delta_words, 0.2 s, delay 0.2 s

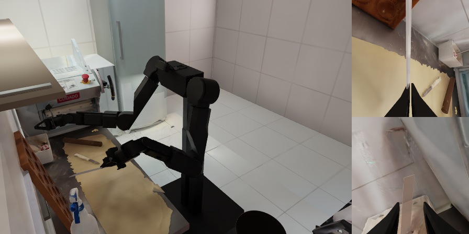R -764 714 1200, -91 10 -41, -35 35 87, 36. L -333 750 907, -84 55 -3, -47 -69 55, 2. Camera 867, 0 48 88, 100 0 0

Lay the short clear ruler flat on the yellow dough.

R right 1 down 2 near 9 tipnear 1 tipright 1 L right 36 down 24 near 28 tipaway 13 ccw 9 tipright 6 close 2
